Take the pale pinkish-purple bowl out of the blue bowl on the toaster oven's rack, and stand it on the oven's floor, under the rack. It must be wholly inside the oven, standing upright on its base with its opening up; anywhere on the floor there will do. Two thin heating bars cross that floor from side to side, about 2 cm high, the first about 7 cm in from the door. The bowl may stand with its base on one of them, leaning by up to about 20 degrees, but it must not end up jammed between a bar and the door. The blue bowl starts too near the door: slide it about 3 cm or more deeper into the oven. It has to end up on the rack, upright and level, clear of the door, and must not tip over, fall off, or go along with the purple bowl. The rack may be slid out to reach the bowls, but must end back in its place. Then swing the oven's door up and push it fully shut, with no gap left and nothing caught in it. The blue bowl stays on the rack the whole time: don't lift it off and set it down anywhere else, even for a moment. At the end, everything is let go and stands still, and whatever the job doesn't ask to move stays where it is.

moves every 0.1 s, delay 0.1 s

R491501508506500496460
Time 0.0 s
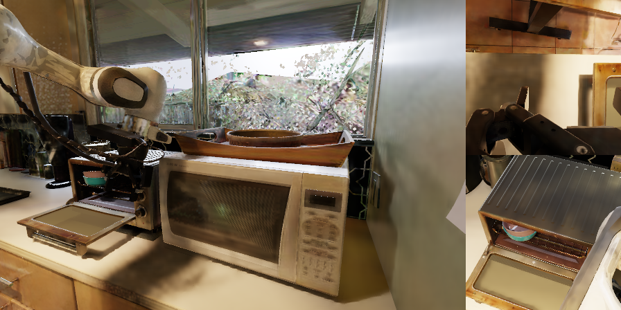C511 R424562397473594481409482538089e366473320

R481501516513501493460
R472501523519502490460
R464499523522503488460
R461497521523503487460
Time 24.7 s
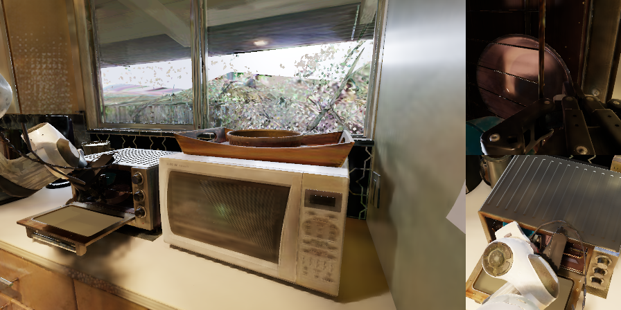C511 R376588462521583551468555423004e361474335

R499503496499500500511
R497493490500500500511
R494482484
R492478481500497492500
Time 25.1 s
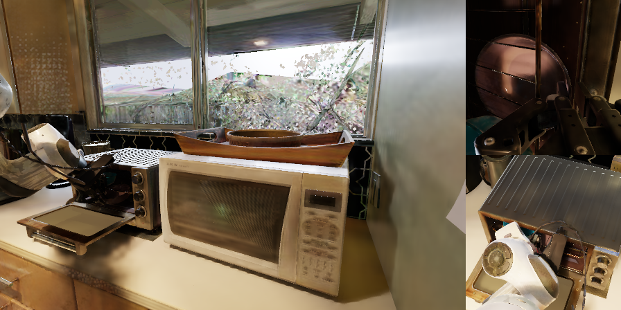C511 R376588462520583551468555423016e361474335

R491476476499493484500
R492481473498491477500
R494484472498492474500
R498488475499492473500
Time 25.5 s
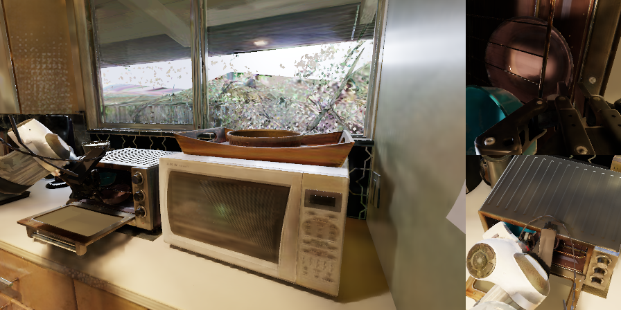C511 R371583461526581553482558420015e357474330

R500490478499492473500
R503492481499492473500
R504494483499492473500
R504495485499490473500
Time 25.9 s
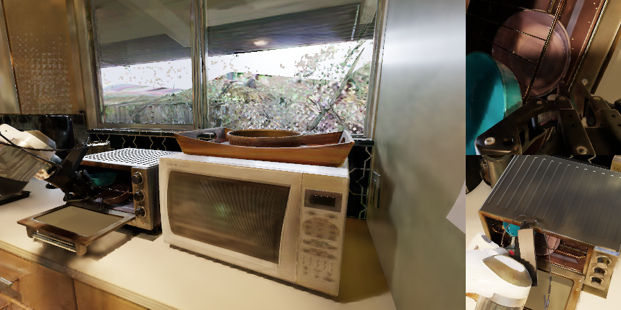C511 R369582458540573555507558419015e351474327

R503496486498489474500
R504497488498488475500
R505498488497488475500
R505501489497487475500
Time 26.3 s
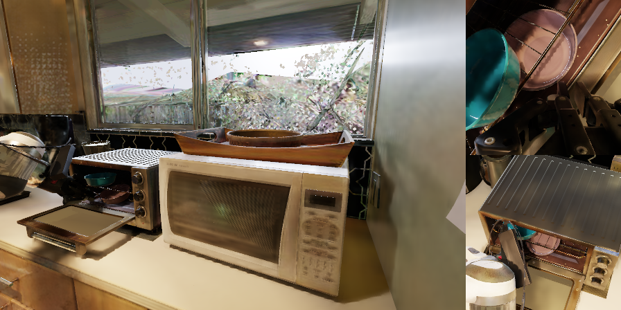C511 R369582457549563560532552420015e349474327

R505503490497487475500
R505506491497487476500
R505508492497488476500
R505510493496488477500
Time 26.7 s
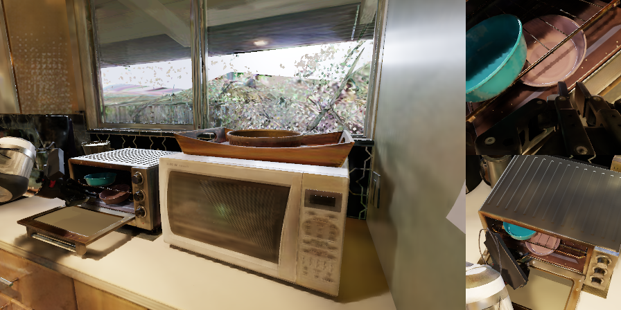C511 R369582457554549568558537427015e348475328

R504511494496487477500
R504512495495487477500
R504512494495487477500
R504513494494487476500
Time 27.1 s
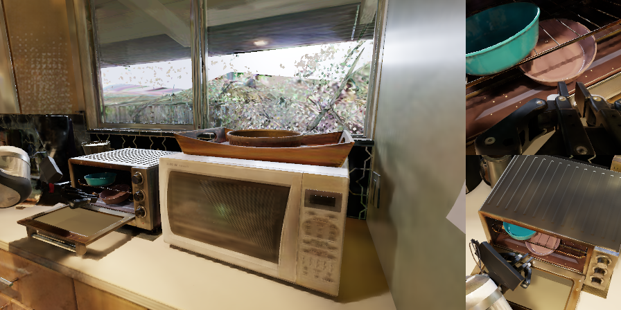C511 R369584458554540574572522435015e349475331

R505513494494487475500
R505511493495491482500
R505509491496496489500
R505505491496499493500
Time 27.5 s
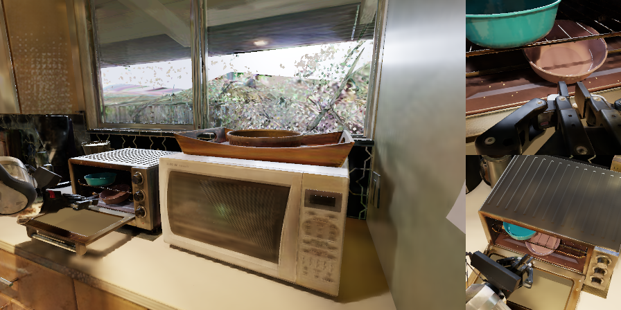C511 R369587458552532580583506444015e352475335

R504503491497500495500
R504501491498500495500
R505501491498500496500
R505502491498500497500
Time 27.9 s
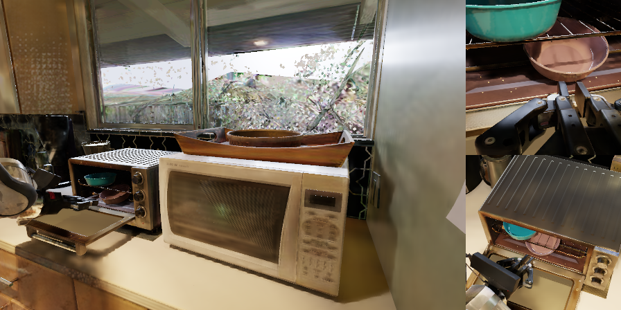C511 R369588458552532580583503445015e353475336

R504500493
R503498495
R503496497
R502496498
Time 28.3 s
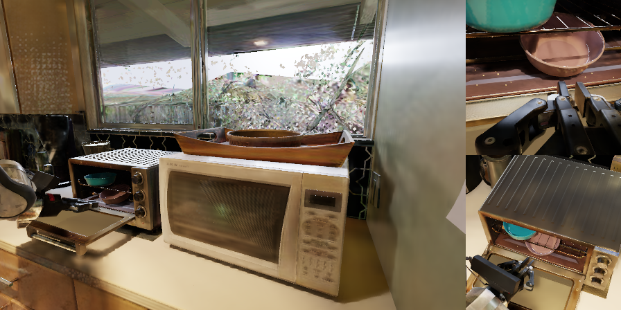C511 R370588456552532579584500445015e352475335

R501497499
hold
hold
R499502499
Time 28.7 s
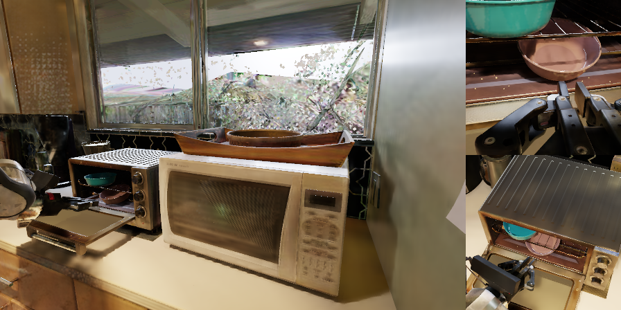C511 R371587456552530580584499445015e351475334

R499502499
R499502499
R498502500
R498501500
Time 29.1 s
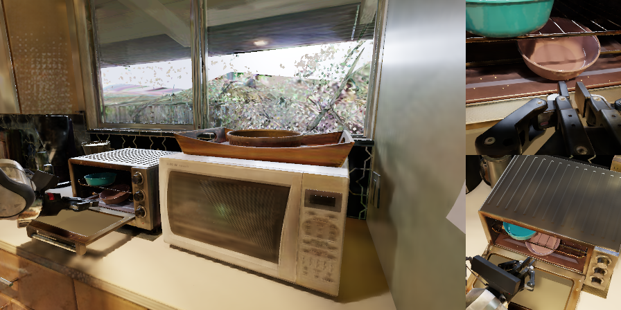C511 R371588456553531579583500445015e351475334

hold
hold
hold
hold
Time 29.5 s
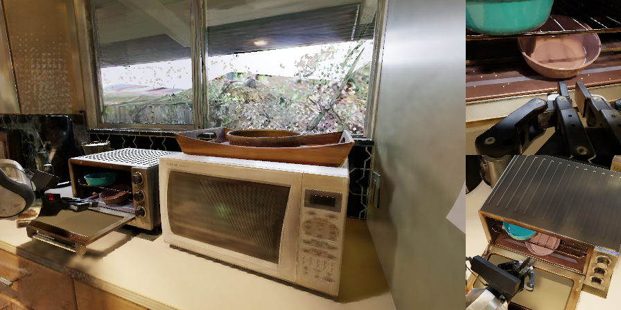C511 R370588456552532579583500445015e351475334

R502500510501500500510
R504500518501500500510
R507501525500500500508
R509503529
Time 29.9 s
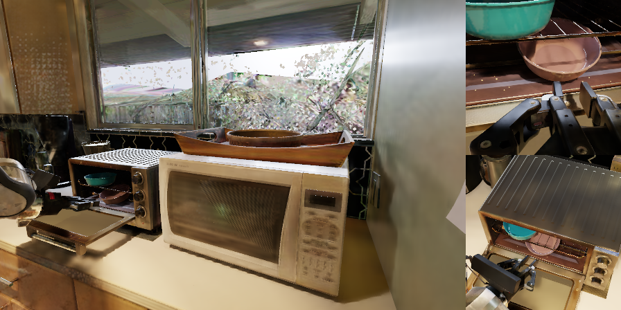C511 R371587457553531579583501444026e352475335

R512506531
R514508532
R514509532
R514509532500500499500
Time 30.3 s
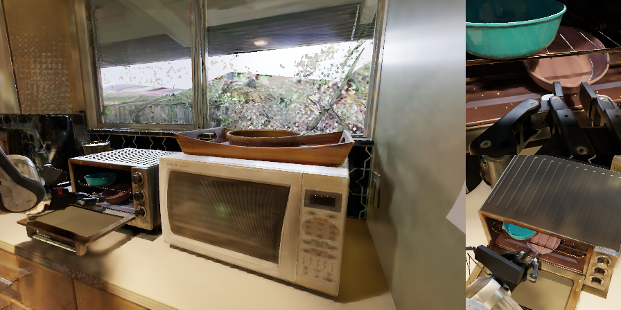C511 R373586463553531579583501444026e356475339

R513509531
R512509529
R510509526
R508508520
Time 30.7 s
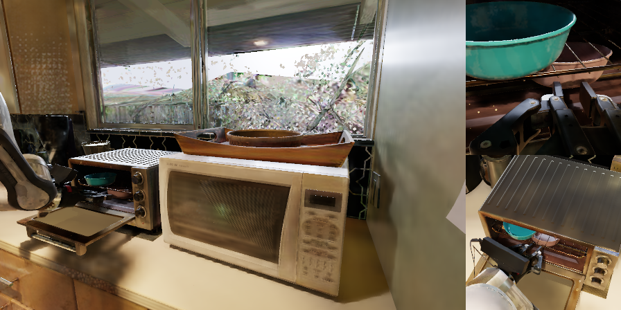C511 R376586470553531579583501444026e362477344

R507507517
R506506516
R507506517
R507506517
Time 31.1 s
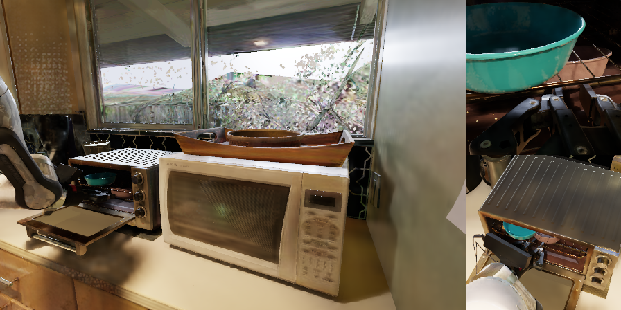C511 R377586473553532579583501444026e365478347

R508506517
R507507515
R506507512
R504507510
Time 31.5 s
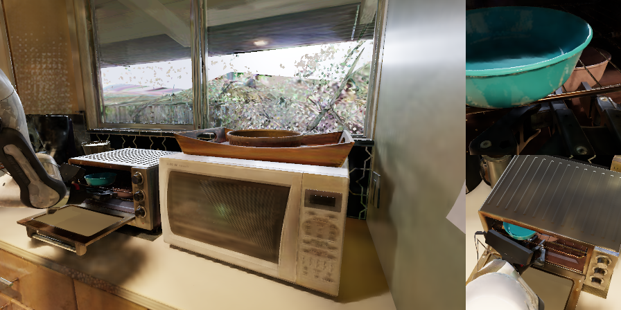C511 R378586475553532579583501444026e367478349

R504506508
R504506508
R504505508
R503506506
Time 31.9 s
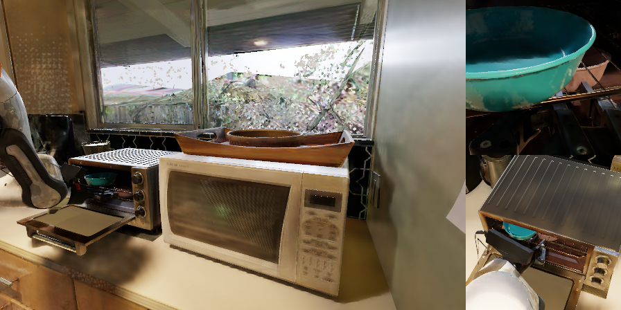C511 R379586476553531579583501444026e368479350

R502505505
R500503503
R498500501
R498498500
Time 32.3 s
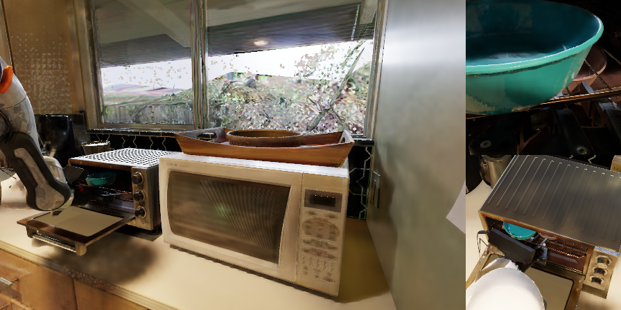C511 R380588478553531579583500444026e370480352

R498497499
R499497498
R500498498
R501498498
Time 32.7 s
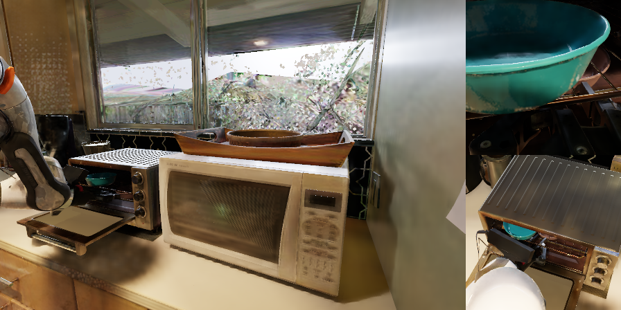C511 R379588478553531579583500445026e370480352

R501498498
R501498498
R500498498
R500498498
R494496484
R489493470
R486492462
R483488455
R480485452
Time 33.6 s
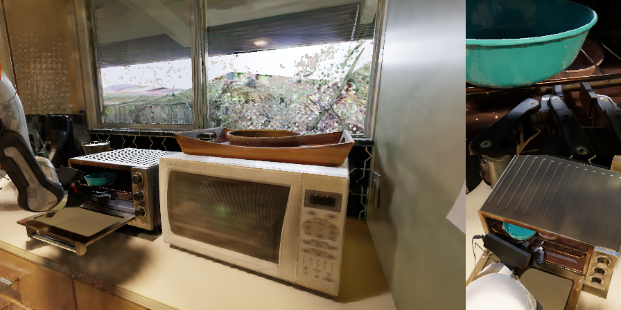C511 R376588471553531579584498445025e364478347

R482485456
R472474467501498502500
R464465477501496502500
R457457490502494502500
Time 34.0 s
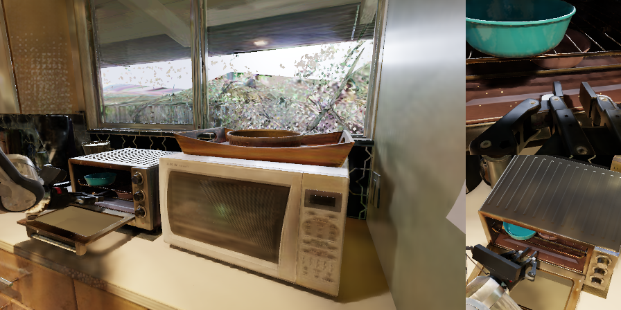C511 R370584463552532580584498446025e354475337

R455454499502492501500
R467464506501494501500
R480474513500496502500
R494487519499498502500
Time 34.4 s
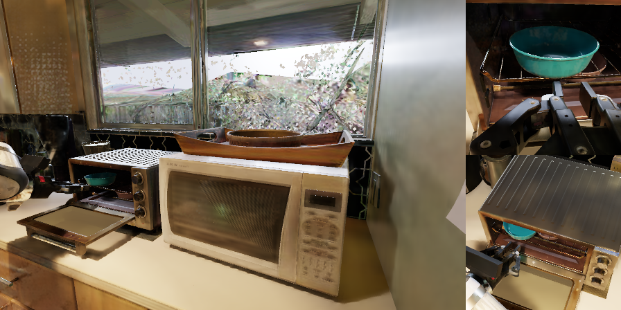C511 R358573462546529584588498452025e345475325

R502496522498499503500
R504502518497500504500
R505505520497499504500
R504506521497499504500
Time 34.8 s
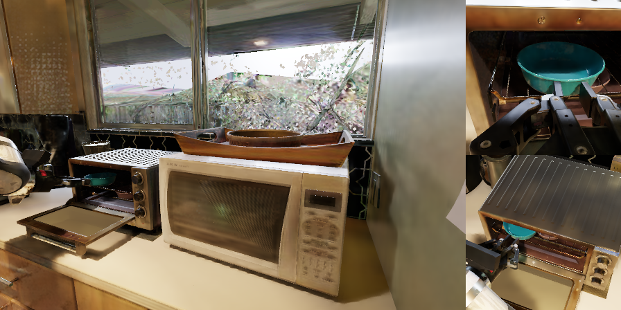C511 R359569466546528584588498453025e345475326

R504506521498499504500
R503506518498499504500
R503506517498499503500
R503505517498499503500
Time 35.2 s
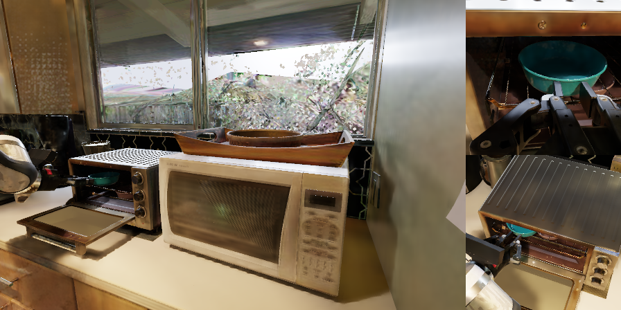C511 R360570469545529584588499453025e348475329

R503504517
R503504517
R503504517
R502504514
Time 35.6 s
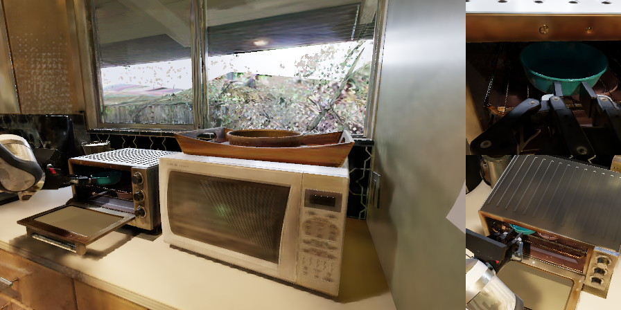C511 R361570472545530584588499453025e350475332

R502504512
R501504510
R501503509
R500503508
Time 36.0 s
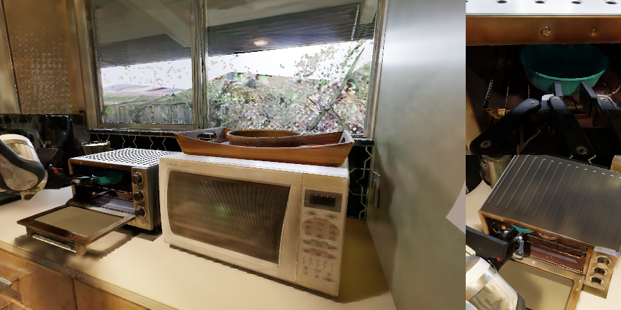C511 R361570473545530584588499453025e351475333

R501503508
R500503507
R500503505
R499502503
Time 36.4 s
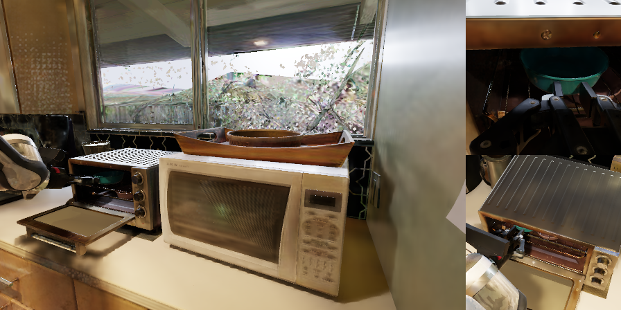C511 R362570474544531584588500453025e353475334

R498501501
R497499499
R498498499
R499498498
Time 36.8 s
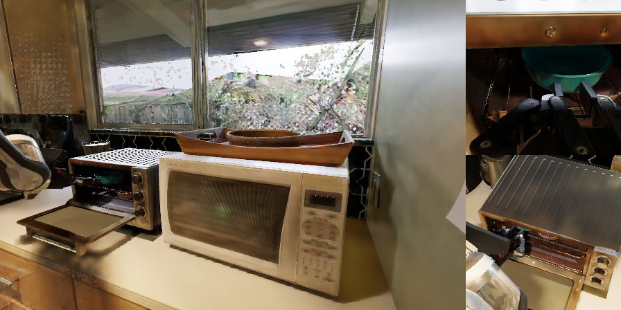C511 R361571475544532584589500454025e354475336

R501498498
R501498498
R501498498
R501498498
R501498498
R501498498
R492496486500501499475
R484494474500501499475
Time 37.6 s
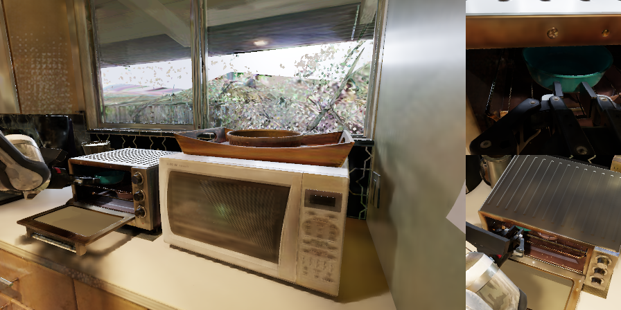C511 R361571475544532584589500454024e353475335

R478493464500501499477
R472495459498505501487
R469498457496510502500
R470501462495511503500
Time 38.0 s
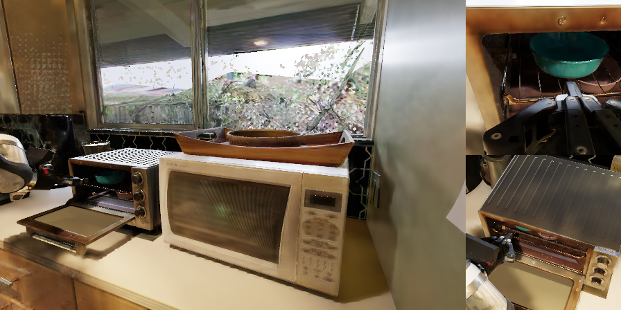C511 R353570466547534581586501450000e348475328

R469505465495512503500
R470509466494515503500
R472512468493515503500
R470515468493511503500
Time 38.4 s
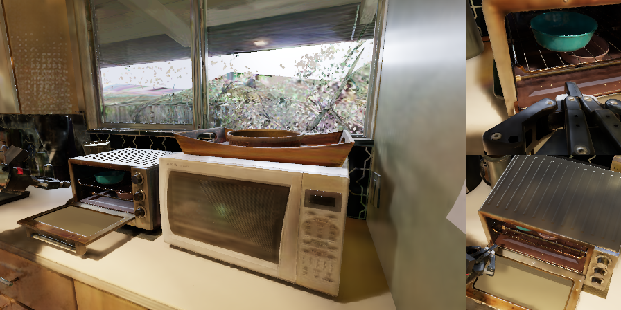C511 R344571457555539574580501440000e344475322

R469516470494506503500
R471517471495503503500
R472519469495501502500
R473521466496500501500
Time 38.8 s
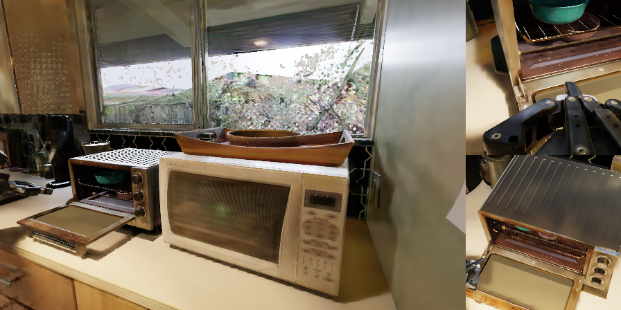C511 R334574449558544569576501435000e342475320

R473521463496499501500
R481516470
R482514470498499501500
R481514468
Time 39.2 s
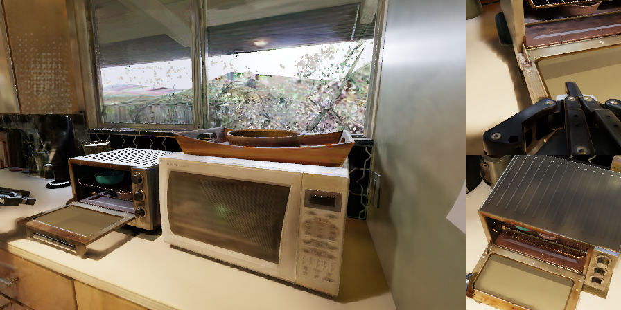C511 R326580440555548568578500437000e342475317

R477517464499499501500
R482513471
R484519474
R487524478500500501500
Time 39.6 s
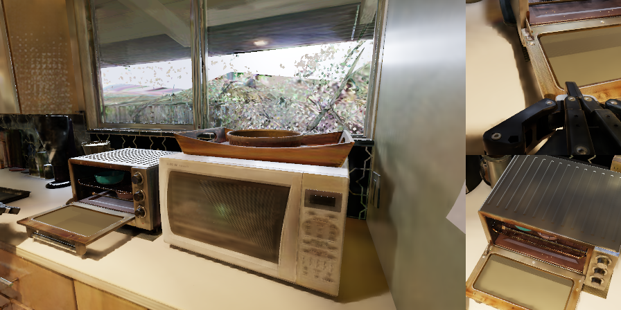C511 R319584431553549569580499439000e342476315

R488528479
R492532486
R495531494
R497530499
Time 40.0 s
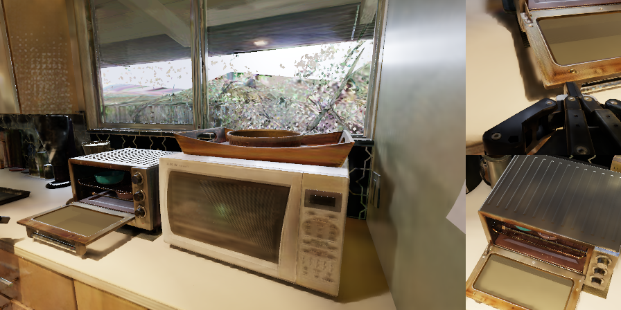C511 R317590425553548570580499440000e341476318

R496528501498501503500
R494524502498501504500
R492520502498501504500
R491517502498502504500
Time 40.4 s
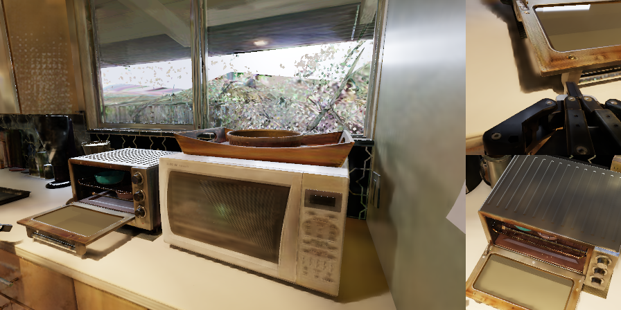C511 R318597425553548570580498440000e345476331

R491515501499502504500
R491515501499501504500
R491512501499501504500
R491509501499501503500
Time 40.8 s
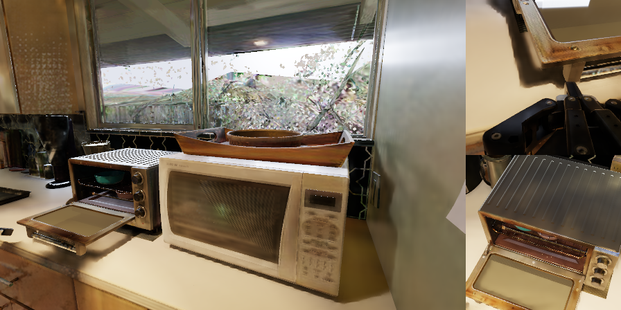C511 R318601425554548569580498440000e349477340

R492505501500501503500
R492503501
R493502502
R493501502
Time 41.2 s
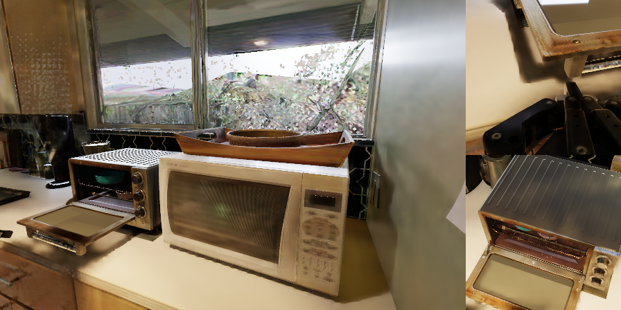C511 R317601425554549569579498439000e350477344

R494501502
R496502501
R498502500
hold
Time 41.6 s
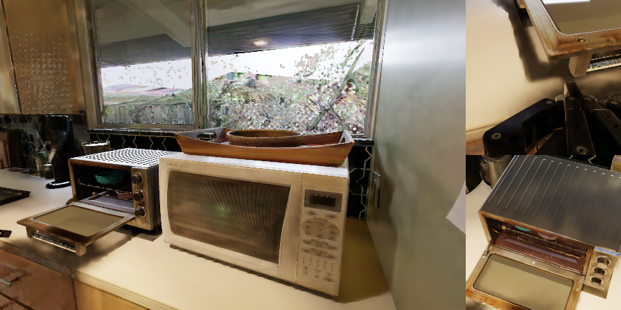C511 R316602425553550569579500439000e351478345

hold
hold
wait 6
R505499510
R509499519
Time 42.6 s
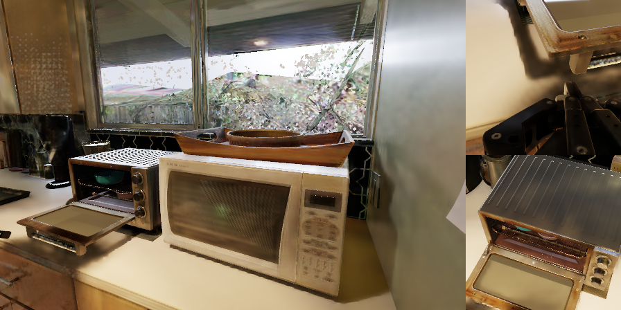C511 R316602426553550569579500439000e352478347

R512500526
R512501528
R507495521497499501500
R503488513495499502500
